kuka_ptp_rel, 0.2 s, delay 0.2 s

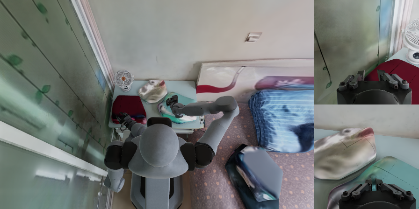R joints -153 -55 83 101 117 7 39, 578 -90 261, 69 16 -71, 22 -97 -1, 9. L joints 79 -80 -10 -130 -31 28 -82, 385 321 364, 63 63 -45, 71 -70 0, 31. Camera -171 6 1540, 48 1 -88, 2 -100 0

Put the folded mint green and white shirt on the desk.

R: PTP_REL {A1 -0.17, A2 -0.31, A3 -0.19, A4 -0.41, A5 0.05, A6 0.21, A7 -0.22}
R: GRIP(0.0)
L: GRIP(32.3)
